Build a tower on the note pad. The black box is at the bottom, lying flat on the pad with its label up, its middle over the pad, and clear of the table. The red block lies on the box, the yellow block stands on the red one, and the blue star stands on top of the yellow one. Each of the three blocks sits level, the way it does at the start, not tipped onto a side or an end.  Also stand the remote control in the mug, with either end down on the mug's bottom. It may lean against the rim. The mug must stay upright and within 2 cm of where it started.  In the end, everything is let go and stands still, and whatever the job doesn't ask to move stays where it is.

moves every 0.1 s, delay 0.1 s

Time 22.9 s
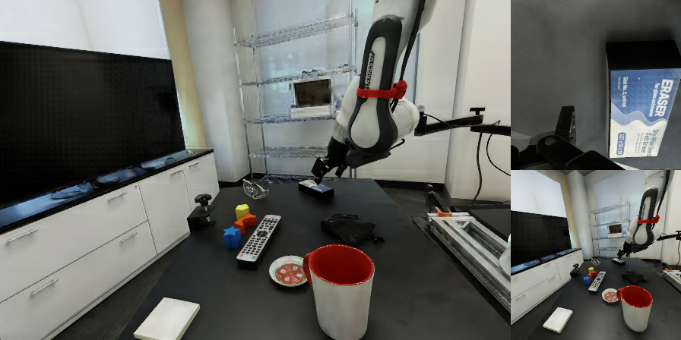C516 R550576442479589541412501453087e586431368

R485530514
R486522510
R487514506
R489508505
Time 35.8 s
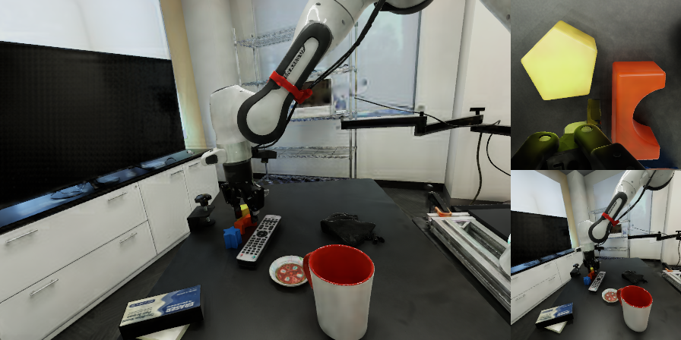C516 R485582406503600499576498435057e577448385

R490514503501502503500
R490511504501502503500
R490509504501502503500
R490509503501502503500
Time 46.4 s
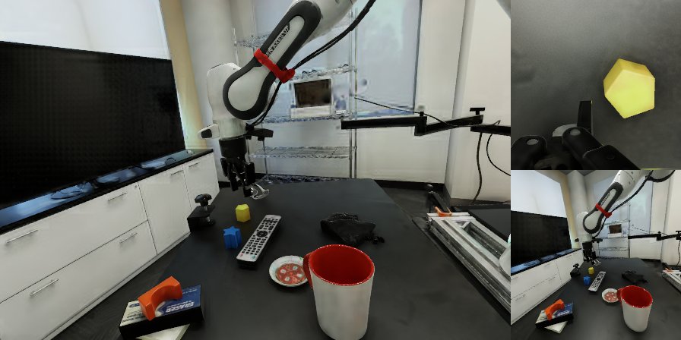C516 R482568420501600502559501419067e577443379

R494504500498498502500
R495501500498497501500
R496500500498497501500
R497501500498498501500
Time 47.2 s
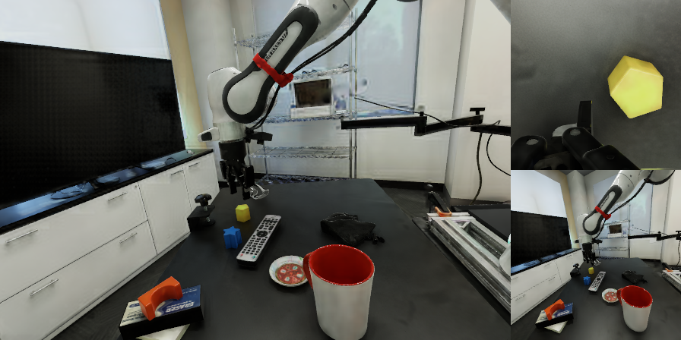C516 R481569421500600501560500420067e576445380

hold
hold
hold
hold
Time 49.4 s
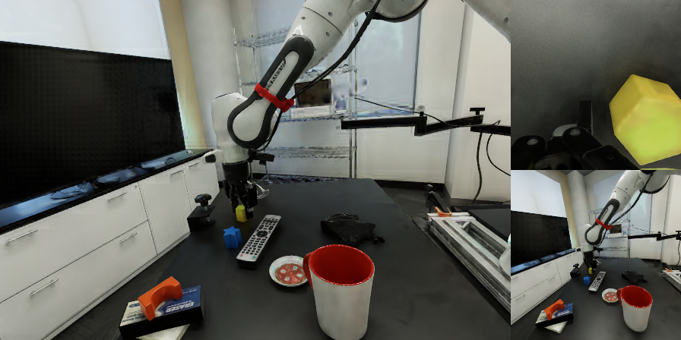C516 R481585420500600499561499421067e571452384

hold
hold
R500500500500500500460
R500501499500500500460
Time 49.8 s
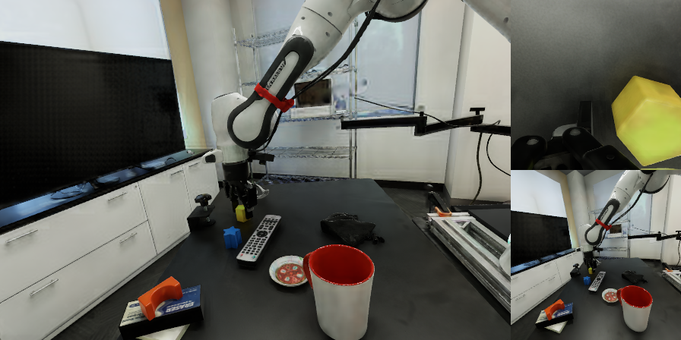C516 R481585420500600500561500420066e571452384

R500500499500500500460
R500500499500500500460
R500500499500500500460
R500500499500500500460
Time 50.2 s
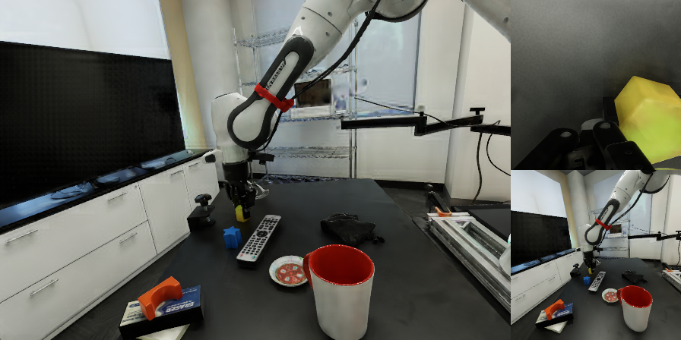C516 R481585420500600500561500420039e571452384

R500491499500500500460
R500482499500500500460
R496462486
R493444473
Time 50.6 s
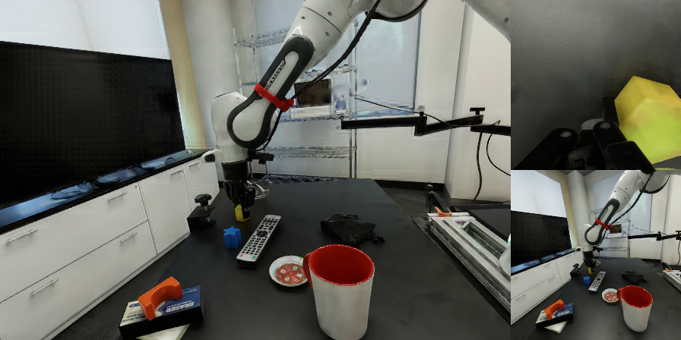C516 R480584421500600500561500420039e571451384

R488437448
R488438428
R488448413499501497490
R489459407499501497490
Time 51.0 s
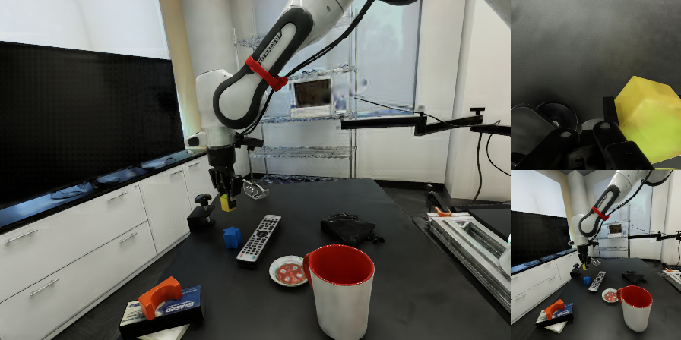C516 R470567405497600501561503421039e571444376

R489469407499501497490
R489475409499501497490
R488480411498501497490
R487483411498501496490
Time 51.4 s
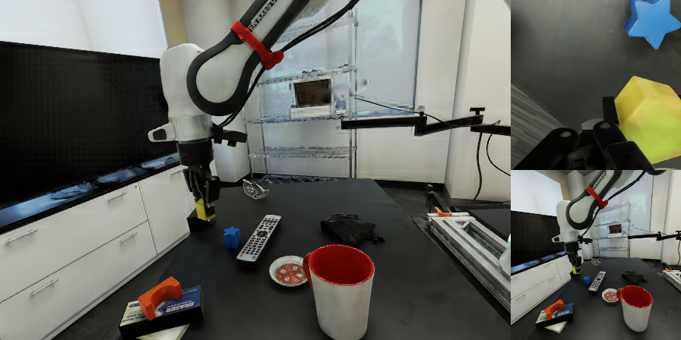C516 R462560380497600501561503421039e569440366

R486487412498501496490
R483488413499501497490
R482492420499501497490
R482496428499501497490
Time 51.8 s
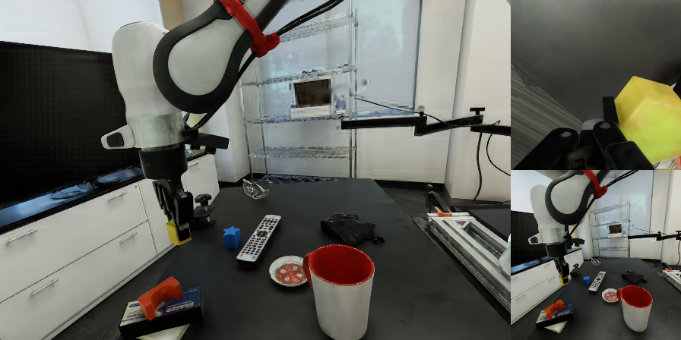C516 R455557353497600501561503421039e564439357

R486502449499501497490
R489507468499501497490
R494507488499501497490
R498505500500501497490
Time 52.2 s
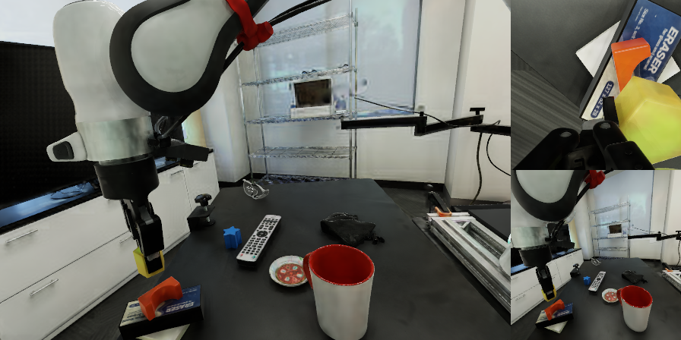C516 R450557334497600500561502421039e559441352

R500501505500500497490
R502499506501500497490
R503497504501500497490
R503497503501500497490
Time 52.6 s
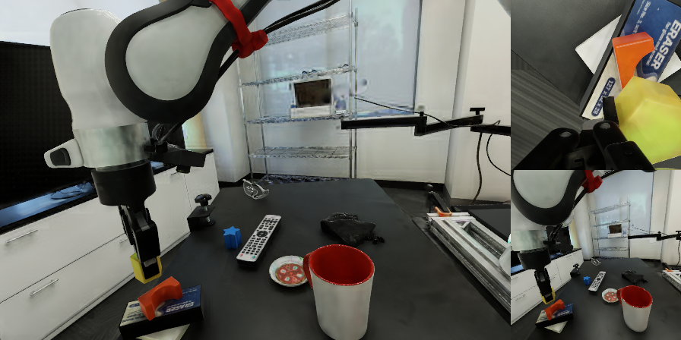C516 R449559334498600499560501420039e558443352

R502497502
R502498501
R501500499
hold
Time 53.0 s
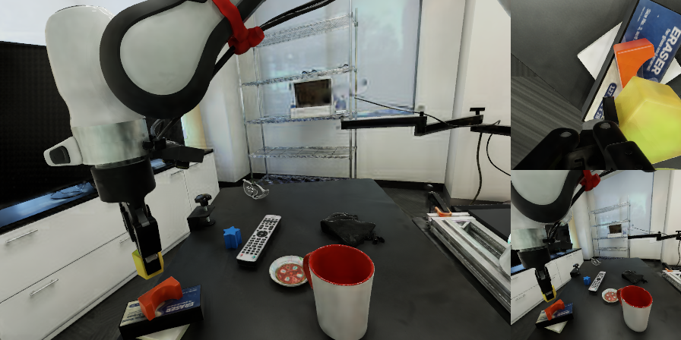C516 R450558335500600500560501420039e558443352

hold
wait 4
R500507500
R500515500499499500490
R500521500
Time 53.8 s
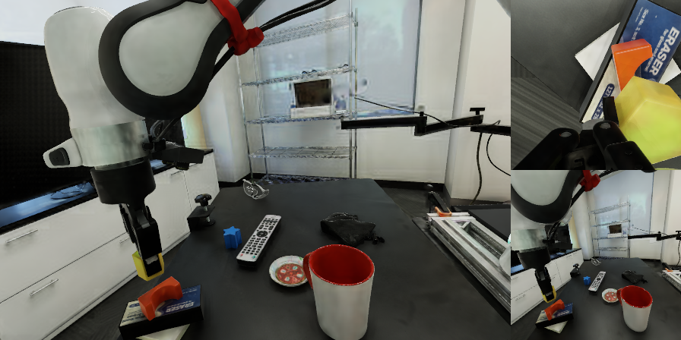C516 R450559335500600500560500420039e557443352

R499525501
R497522501
R495517500
R495511500
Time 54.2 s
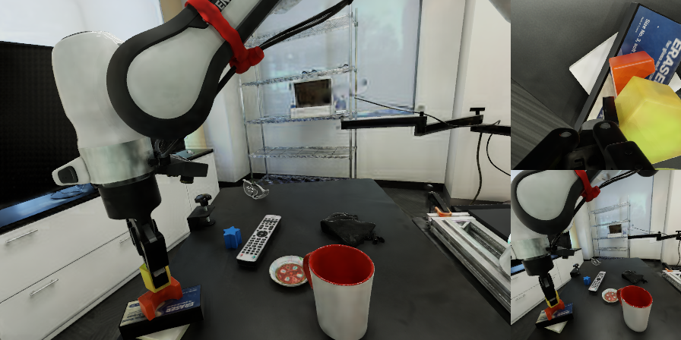C516 R452565335503600500560498420039e556446353

R494507500
R494504500
R494502500
R495502500
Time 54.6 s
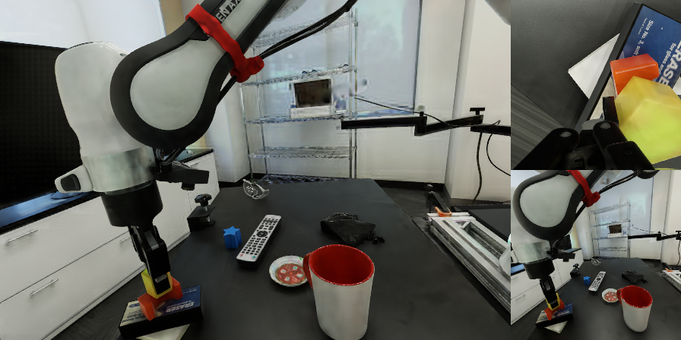C516 R452567335503600499561498420039e555447353

R495502500
R497502500
hold
hold
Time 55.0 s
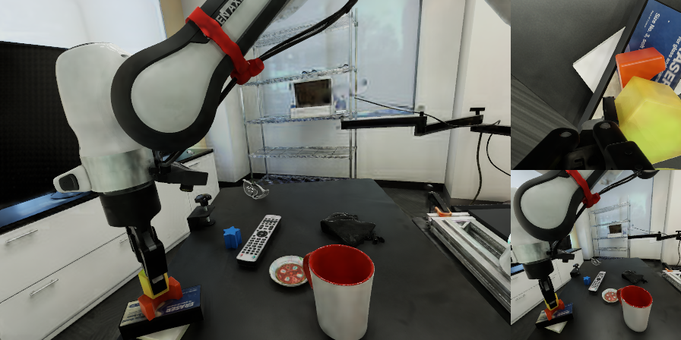C516 R450567335500600499561499421039e554447353

R502501500
R502501500
R502501500
R502501500
R502501500
R502501500
R502501500
R502501500
R502500500500501499528
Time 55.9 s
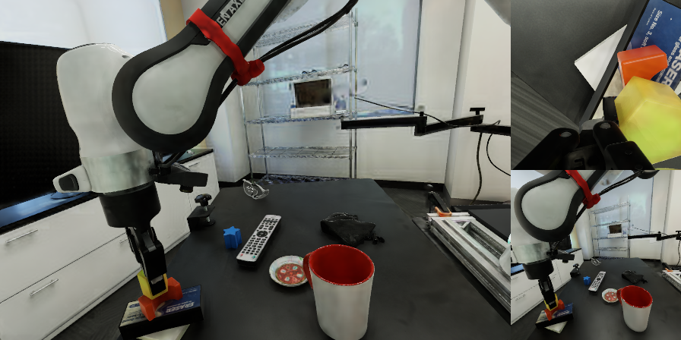C516 R450567335500600499561500421039e554447353

R502500500500501499528
R502500500500501499528
R501498500500500500521
R498486500500500500511
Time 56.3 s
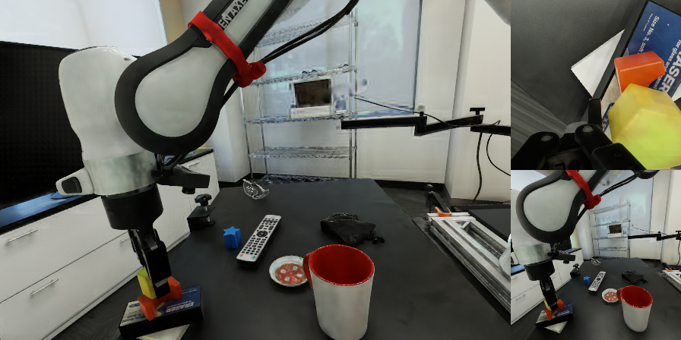C516 R451568335501600499561499420066e555447353

R497475500
R501462507500504500500
R506451514500508500500
R520459537499519499500
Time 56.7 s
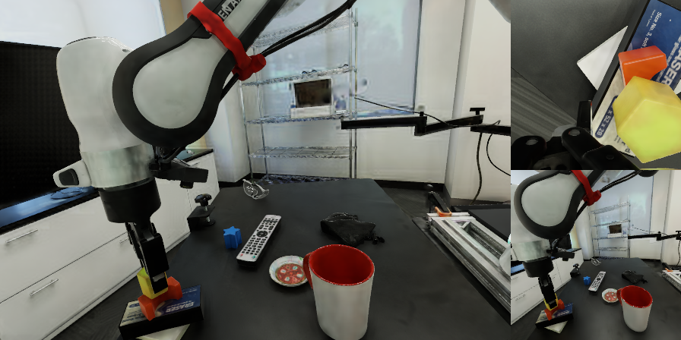C516 R450564336499600500559501419068e556445353

R534472559499528498500
R545491576499535498500
R551505583499538498500
R549515581499538499500
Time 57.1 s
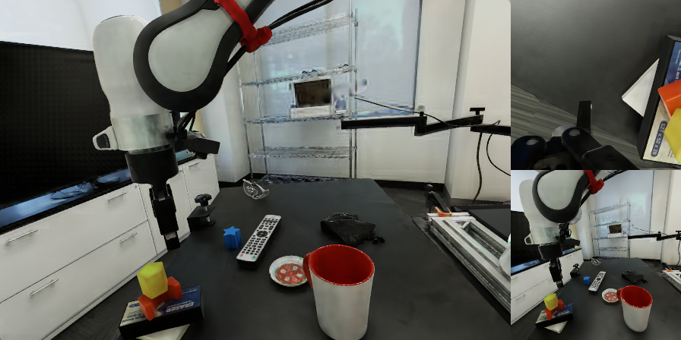C516 R456558354500600501535501406068e563439355

R547520577499538500500
R541521565499535500500
R536521556498532501500
R525517537498524501500
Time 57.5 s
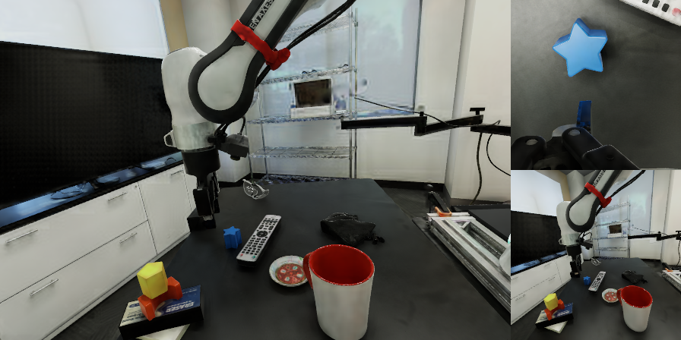C516 R470565379501600502498502400068e568437359

R517514523498518501500
R507507507498510501500
R501503498498505501500
R498500494498503500500
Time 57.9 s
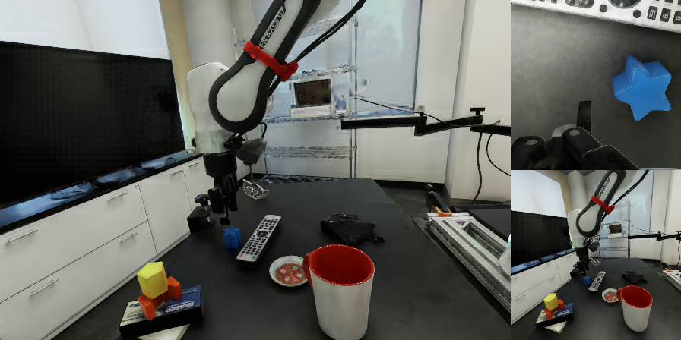C516 R476570389500600502480502402068e569437362

R498499494
R498499494
R498499494
R498499495
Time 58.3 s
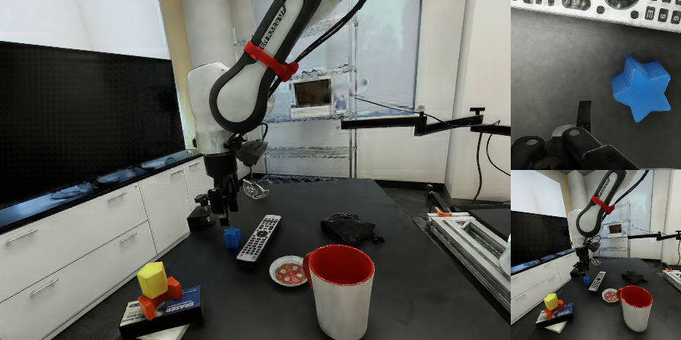C516 R476570388500600501478501402068e569437362

R498499496
R499499498
R499499499
hold
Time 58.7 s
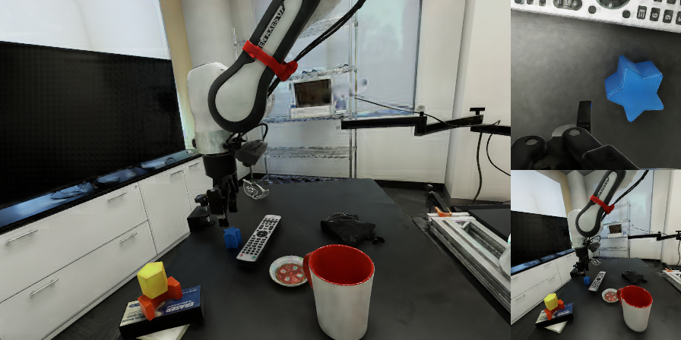C516 R476570387500600500478500403068e569437361

hold
hold
hold
hold
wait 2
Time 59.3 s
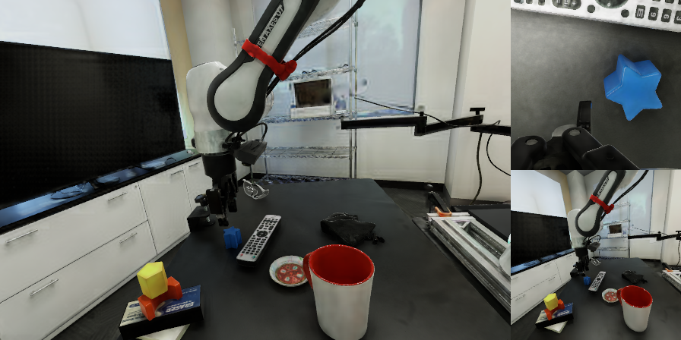C516 R475570387500600500478500403068e569437361

hold
hold
R500507501500497501500
R500513501500496501500
R499526501500494501500
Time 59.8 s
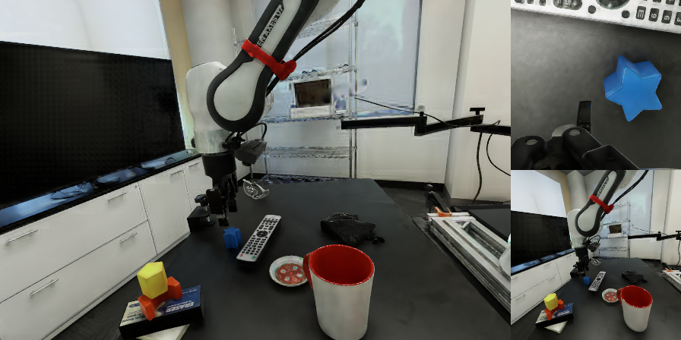C516 R476570387501600500479500402068e569437362

R498536502500493501500
R496538504501494502500
R495537506502496502500
R495528508502498502500
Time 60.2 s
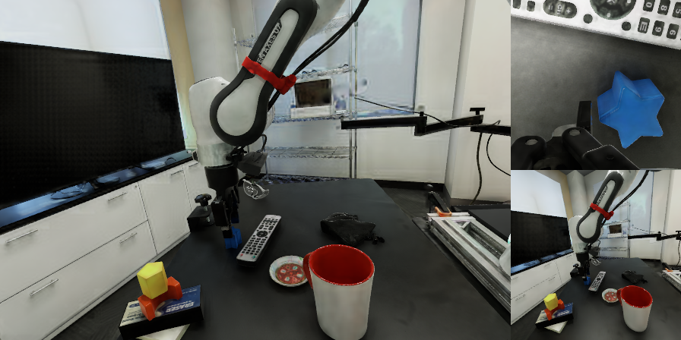C516 R477578386502600498484498401068e566440364

R495520508503498502500
R494511508503498502500
R494506507504498503500
R495503507504499503500
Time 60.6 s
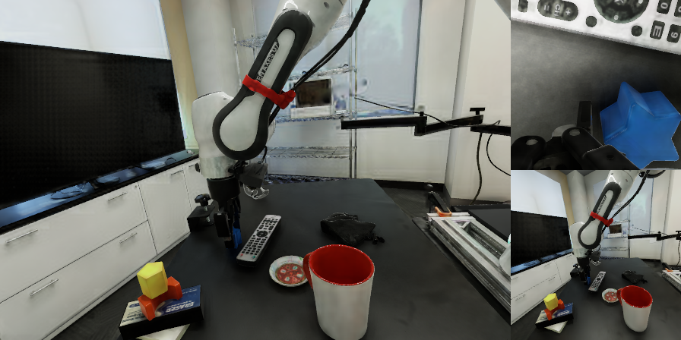C516 R476584386502600497485497401068e564444366

R496502506504499502500
R497502506503499502500
R497502506503499502500
R498502505503499502500
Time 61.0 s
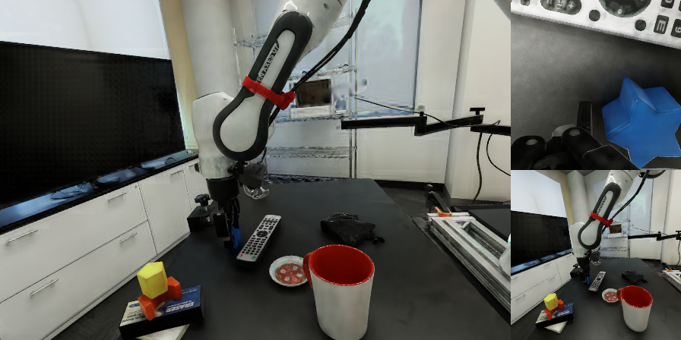C516 R476584387501600498485498401068e563444366

R499502503
hold
R501501498
R502500498
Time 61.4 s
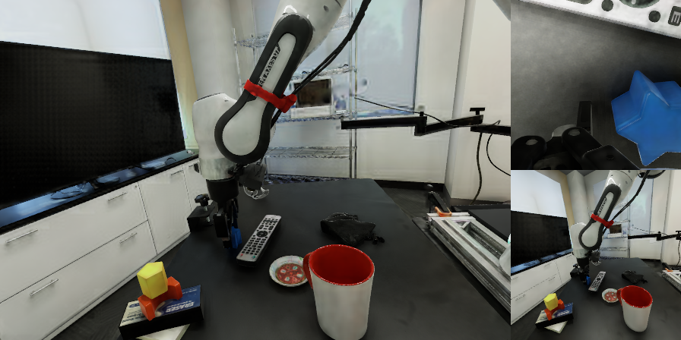C516 R475585388500600500487500401068e563445366

R502499499
R502499500
R502499500
R502499500
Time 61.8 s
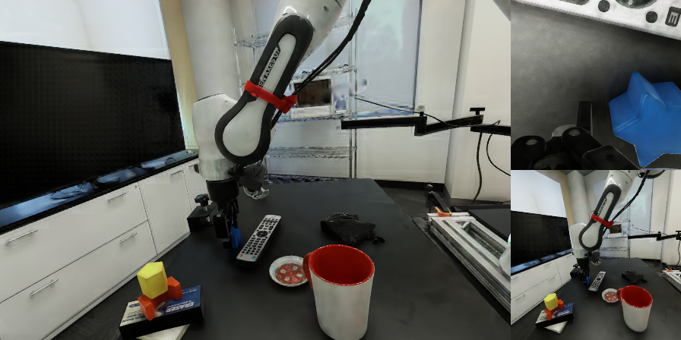C516 R475585388500600500486500401068e563445366

R502498500
R501498500
R501498500
R501498500
R501498500500500500460
R501499500500500500460
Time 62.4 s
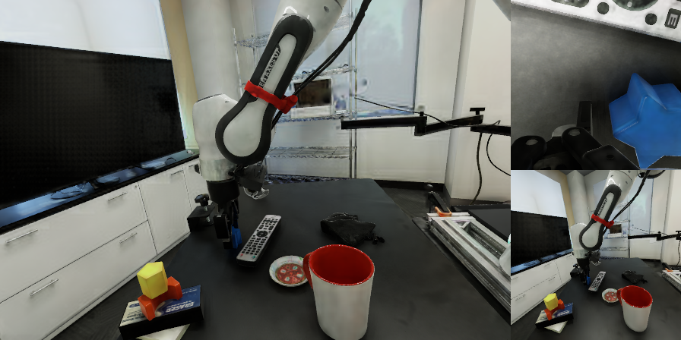C516 R475585388500600500486500401065e563444366

R501498500500500500460
R501499500500500500460
R501499500500500500460
R501500500500500500460
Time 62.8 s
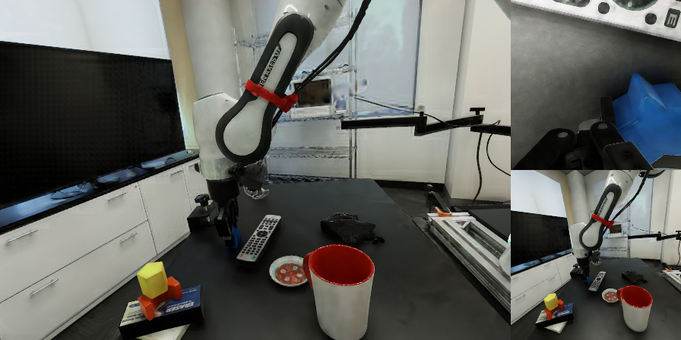C516 R475585388500600500486500401042e563444366

R498493495500500500460
R495486491500500500460
R488471474
R482458458
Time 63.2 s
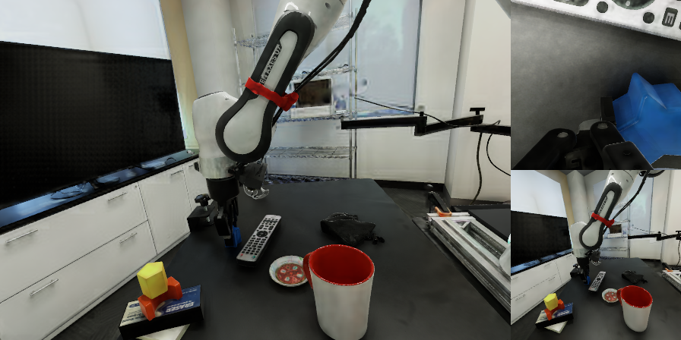C516 R474583387499600501486501401042e564443364

R477447441
R475440432
R473438428498501497490
R471439428498501497490
